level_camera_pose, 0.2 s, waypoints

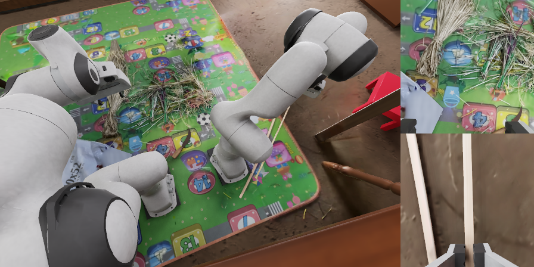R 588 809 585, -3 100 -2, 86 1 -51, 7. L -363 526 360, 0 100 4, 91 -2 41, 78. Camera 860, 0 93 37, 100 0 0
R647702396497600498586501449007 L409632340500600504591498541078

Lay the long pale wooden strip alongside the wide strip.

R642700385499600499588500453000
